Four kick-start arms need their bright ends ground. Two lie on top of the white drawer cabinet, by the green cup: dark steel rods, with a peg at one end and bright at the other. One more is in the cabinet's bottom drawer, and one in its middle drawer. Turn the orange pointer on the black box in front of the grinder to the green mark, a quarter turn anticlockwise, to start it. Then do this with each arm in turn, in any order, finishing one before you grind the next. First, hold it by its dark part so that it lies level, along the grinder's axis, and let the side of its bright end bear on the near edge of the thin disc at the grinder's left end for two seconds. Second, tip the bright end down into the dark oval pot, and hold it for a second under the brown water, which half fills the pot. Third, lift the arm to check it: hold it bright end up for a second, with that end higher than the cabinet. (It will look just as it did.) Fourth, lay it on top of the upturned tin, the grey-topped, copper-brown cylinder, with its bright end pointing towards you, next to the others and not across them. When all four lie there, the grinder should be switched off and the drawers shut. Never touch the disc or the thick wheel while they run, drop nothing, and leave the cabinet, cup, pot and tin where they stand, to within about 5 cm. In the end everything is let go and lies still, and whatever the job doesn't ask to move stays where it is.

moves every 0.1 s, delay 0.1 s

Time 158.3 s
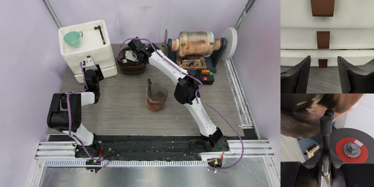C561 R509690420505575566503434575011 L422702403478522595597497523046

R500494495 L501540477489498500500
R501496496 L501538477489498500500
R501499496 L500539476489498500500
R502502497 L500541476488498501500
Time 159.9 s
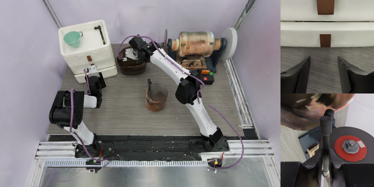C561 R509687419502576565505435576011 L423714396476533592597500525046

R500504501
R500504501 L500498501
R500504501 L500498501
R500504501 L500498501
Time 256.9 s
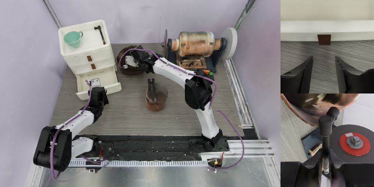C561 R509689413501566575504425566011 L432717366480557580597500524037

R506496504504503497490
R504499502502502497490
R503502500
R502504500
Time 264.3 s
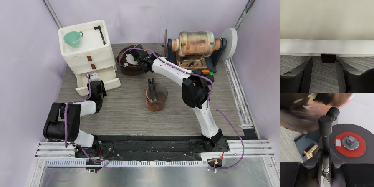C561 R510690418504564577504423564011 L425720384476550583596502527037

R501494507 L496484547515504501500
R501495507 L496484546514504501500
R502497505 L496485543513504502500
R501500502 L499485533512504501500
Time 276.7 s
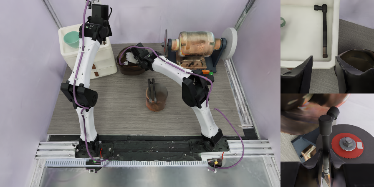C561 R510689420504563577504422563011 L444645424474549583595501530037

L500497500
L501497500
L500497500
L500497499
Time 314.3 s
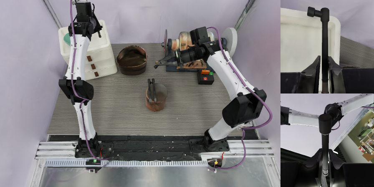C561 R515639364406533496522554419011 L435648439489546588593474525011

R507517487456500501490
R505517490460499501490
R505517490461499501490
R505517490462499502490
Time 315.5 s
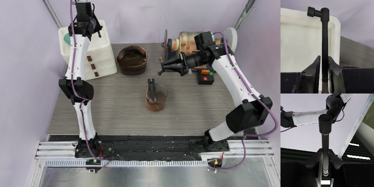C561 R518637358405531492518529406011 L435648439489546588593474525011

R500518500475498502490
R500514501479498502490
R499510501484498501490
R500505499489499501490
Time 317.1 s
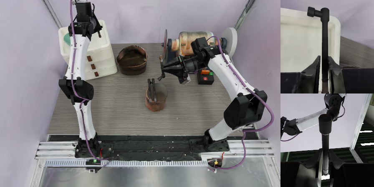C561 R518642358405526483519505402011 L435648439489546588593474525011

hold
hold
hold
hold
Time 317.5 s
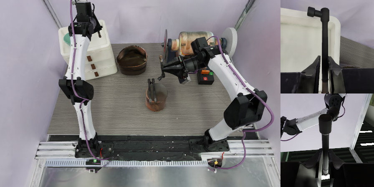C561 R518642358405526483519506402011 L435648439489546588593474525011

hold
hold
hold
hold
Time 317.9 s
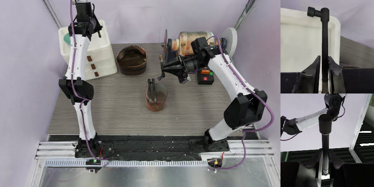C561 R518642358405526483519507402011 L435648439489546588593474525011

R497506500508498495490
R493512502514497491490
R490518504520495487490
R488525507522495484490
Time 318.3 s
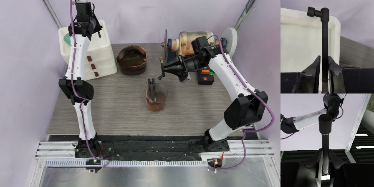C561 R518641357406530485521519404011 L435648439489546588593474525011

R487533508521493482490
R489538510521494481490
R491538510521493480490
R493537510522492480490
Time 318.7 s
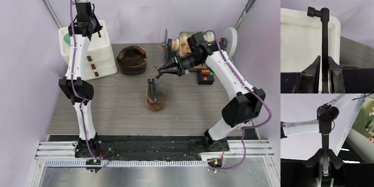C561 R515646358411544487531537412011 L435648439489546588593474525011

R495535510522491480490
R496536510522490480490
R498537510521489479490
R499537510521489479490
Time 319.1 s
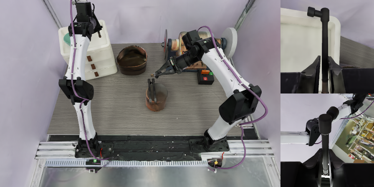C561 R513652359419557490545550426011 L435648439489546588593474525011

R501536511521488479490
R503536511520488478490
R504535512520487478490
R505534512520486478490
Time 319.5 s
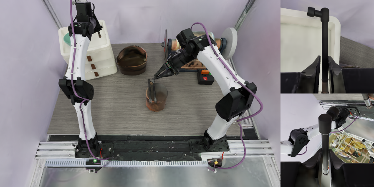C561 R512657360428569493560557444011 L435648439489546588593474525011

R507534512520486478490
R509533513520485477490
R510532513519485477490
R511530515519485477490
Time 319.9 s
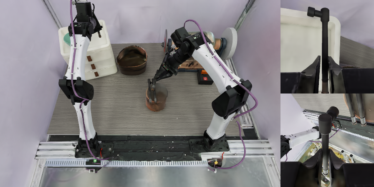C561 R513662361439579497575557466011 L435648439489546588593474525011

R513530515519484476490
R515529516519484476490
R516532517518485473490
R518534518516488472490
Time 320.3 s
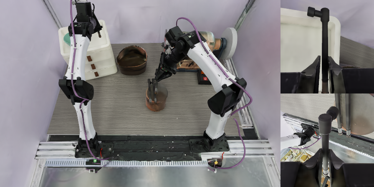C561 R514666363451587503586549489011 L435648439489546588593474525011

R517531516512492475490
R515530514509495478490
R512527512506498480490
R510525511505499482490
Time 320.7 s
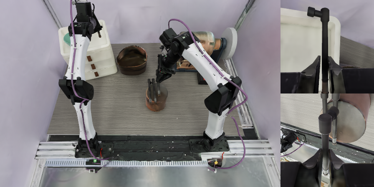C561 R516671365462592506593538500011 L435648439489546588593474525011

R508526510503500483490
R508525510503500484490
R509523510503501484490
R509523509504501484490
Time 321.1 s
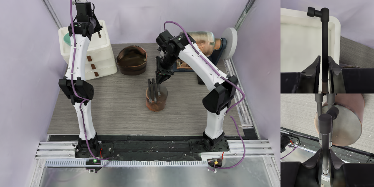C561 R516675365468595506595532502011 L435648439489546588593474525011

R509521509503501485490
R509519509503501487490
R510518509502502488490
R510517509502502488490
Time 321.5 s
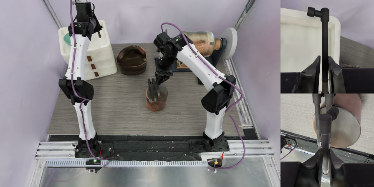C561 R515676365471595507596529503011 L435648439489546588593474525011

R510516509502502489490
R509516509502502489490
R509514508502501490490
R508509506503501491490
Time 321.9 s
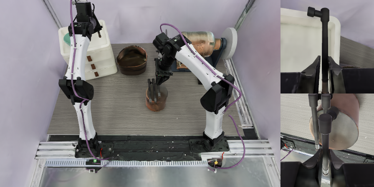C561 R516679366475597506597525503011 L435648439489546588593474525011

R507503504503501494490
R506499502503501496490
R504498502
R502497501
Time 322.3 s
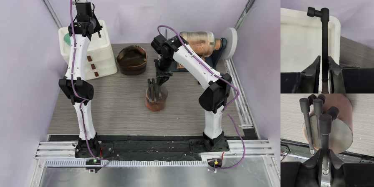C561 R518681367481598508598519503011 L435648439489546588593474525011

R500497500
R500497500
R499497500
R499497500
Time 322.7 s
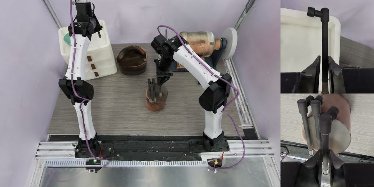C561 R518681367482598509598518503011 L435648439489546588593474525011

R499497499
R499497499
R500498499
R500498499
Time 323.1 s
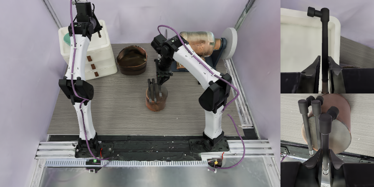C561 R518680367482598509598518503011 L435648439489546588593474525011

R500498499
R500498499
hold
hold
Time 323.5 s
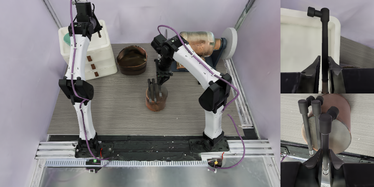C561 R518680367482598509598518503011 L435648439489546588593474525011

hold
hold
hold
hold
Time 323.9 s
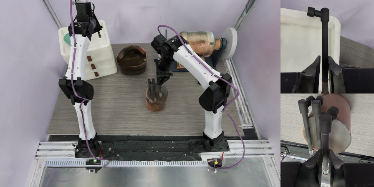C561 R518680367482598509598518503011 L435648439489546588593474525011

hold
hold
hold
hold
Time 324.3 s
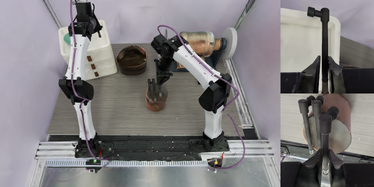C561 R518680367481598509598519503011 L435648439489546588593474525011

hold
hold
hold
hold
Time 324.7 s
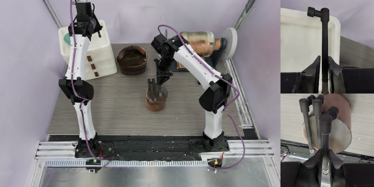C561 R518680367481598509598519503011 L435648439489546588593474525011

hold
hold
hold
hold
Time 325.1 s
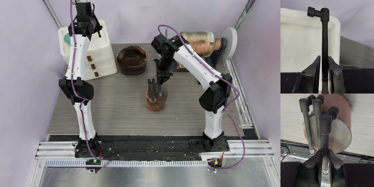C561 R518680367481598509598519503011 L435648439489546588593474525011

hold
hold
hold
hold
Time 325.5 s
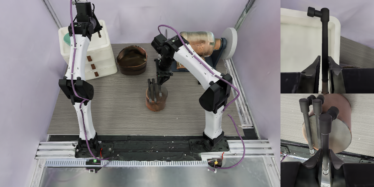C561 R518680367481598509598519503011 L435648439489546588593474525011

hold
hold
hold
hold
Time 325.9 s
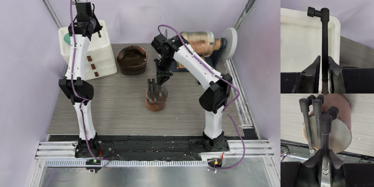C561 R518680367481598509598519503011 L435648439489546588593474525011

hold
hold
hold
hold
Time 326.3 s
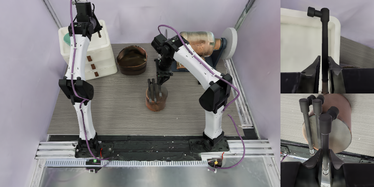C561 R518680367481598509598519503011 L435648439489546588593474525011

hold
hold
hold
hold
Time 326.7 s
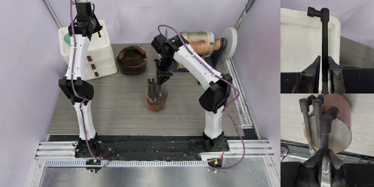C561 R518680367481598509598519503011 L435648439489546588593474525011

hold
hold
hold
hold
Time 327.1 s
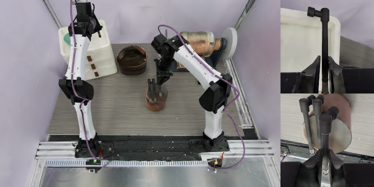C561 R518680367481598509598519503011 L435648439489546588593474525011

hold
hold
hold
hold
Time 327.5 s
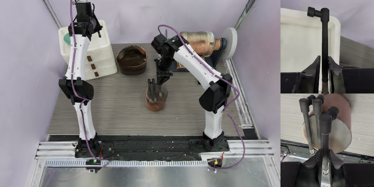C561 R518680367481598509598519503011 L435648439489546588593474525011

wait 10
R499510500
R498518501501500501490
R498518501
R496516503502500502490
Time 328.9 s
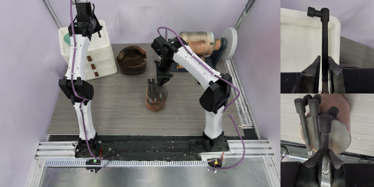C561 R519685365483598506599517503011 L435648439489546588593474525011

R494510506504500504490
R495509505504500504490
R496509503503500503490
R496507504503500503490
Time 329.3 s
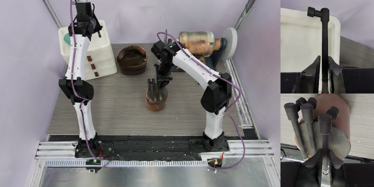C561 R519689365483598506598517503011 L435648439489546588593474525011

R496506505503500503490
R496504504503500503490
R496503503503500503490
R497504502503500502490
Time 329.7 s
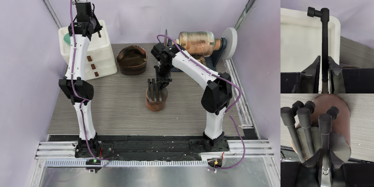C561 R518692366482598507598517503011 L435648439489546588593474525011

R498504502502500502490
R498502502
R497501502
R497501502
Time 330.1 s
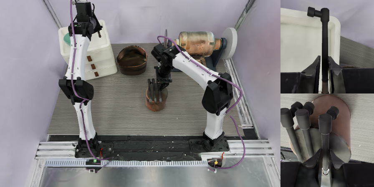C561 R518693366482598507598518503011 L435648439489546588593474525011

R497501502
R498501502
R498501502
R497501502
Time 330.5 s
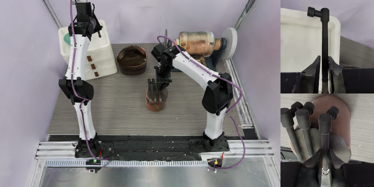C561 R518693365482598508598518503011 L435648439489546588593474525011

R498501502
R498501502
R498501502
R498501502
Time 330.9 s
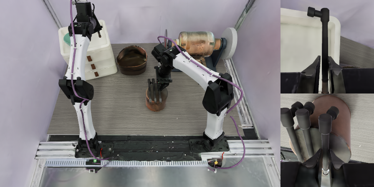C561 R518693365481598508598518503011 L435648439489546588593474525011

R498501502
R498501502
R499501502
R499501501
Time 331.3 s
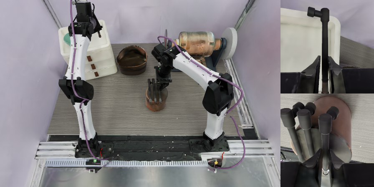C561 R518693366480598508598520503011 L435648439489546588593474525011

hold
R502501499
R502501499
R502501499
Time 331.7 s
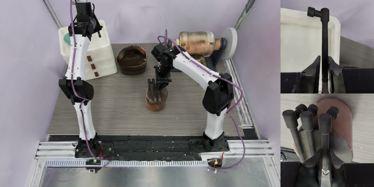C561 R517693366480597509598520503011 L435648439489546588593474525011

R502501499
R502501499
R502501499
R502501499
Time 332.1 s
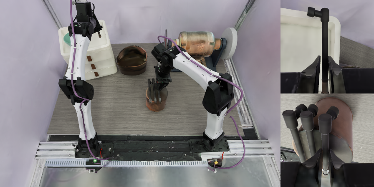C561 R517693366480597509598520503011 L435648439489546588593474525011

R502501499
R502501499
R502501499
R501501499
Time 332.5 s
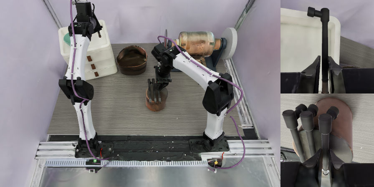C561 R517693366480597509598520503011 L435648439489546588593474525011

hold
hold
hold
hold
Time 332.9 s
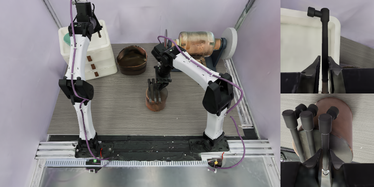C561 R517693366480598509598520503011 L435648439489546588593474525011

hold
hold
hold
hold
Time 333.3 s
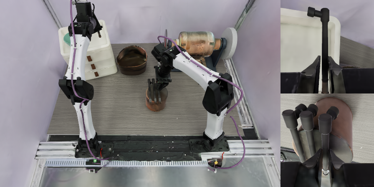C561 R518693366480598509598520503011 L435648439489546588593474525011

hold
hold
hold
hold
